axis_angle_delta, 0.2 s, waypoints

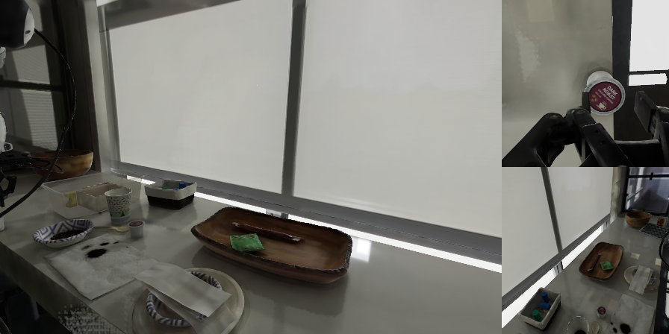R 227 620 89, -1 2 -100, -100 7 1, 48. Camera 1 -468 407, 85 49 -21, 50 -86 3

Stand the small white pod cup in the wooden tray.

position: 0.4 1.1 -0.6; rotation: -0.90 -0.44 0.00 1.0; gripper: 4.9
